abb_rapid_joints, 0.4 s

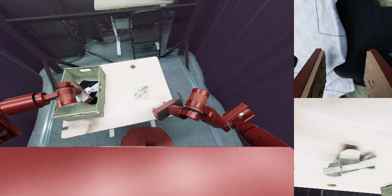R joints 137 -84 -142 -115 30 107 -143, 301 -80 121, 44 27 -86, -53 85 0, 69. L joints 38 47 -8 -108 -36 85 -24, 416 436 51, 31 21 -93, -63 -68 -37, 24. Base. Head 0 64. Camera 80 -2 701, 43 0 -90, 0 -100 0
T_ROB_R: MoveAbsJ [137.0,-84.4,-141.7,-114.9,30.1,107.4,-143.4], vmax, fine, tool0;
T_ROB_R: g_MoveTo 69.2;
T_ROB_L: MoveAbsJ [38.4,46.7,-7.8,-107.8,-36.0,84.9,-24.5], vmax, fine, tool0;
T_ROB_L: g_MoveTo 24.4;
Set_base [0.0,0.0,0.0];
Set_head [0.0,64.2];

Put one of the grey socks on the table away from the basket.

T_ROB_R: g_MoveTo 68.7;
T_ROB_L: MoveAbsJ [38.9,46.8,-7.6,-107.2,-35.4,84.1,-24.5], vmax, fine, tool0;
T_ROB_L: g_MoveTo 23.6;
Set_head [0.0,64.1];
